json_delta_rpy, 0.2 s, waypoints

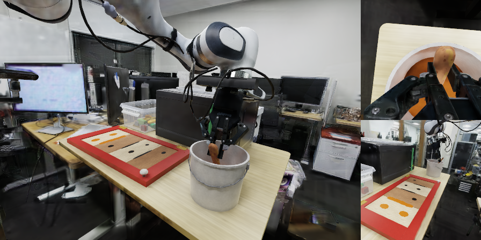R 475 -410 153, -45 -2 -89, -1 100 -2, 23. Camera 74 -554 354, 81 52 -27, 55 -83 5

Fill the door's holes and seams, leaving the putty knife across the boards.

{"arm": {"position": {"x": 7.6, "y": 3.2, "z": -12.7}, "rotation": {"roll": 0.9, "pitch": -2.4, "yaw": -0.3}, "grip": 0.00}}
